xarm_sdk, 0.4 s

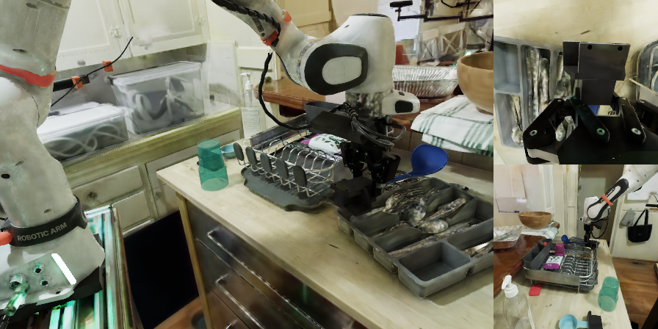R 629 -156 103, 1 -3 -100, -10 99 -3, 46. Camera 177 -650 486, 31 85 -43, 92 -39 -10
arm.set_servo_cartesian([629.0, -156.0, 103.3, -178.5, 0.5, -174.3])
arm.set_gripper_position(464)

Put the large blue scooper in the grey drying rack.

arm.set_servo_cartesian([629.1, -109.8, 195.1, -179.3, 6.3, -154.9])
arm.set_gripper_position(55)
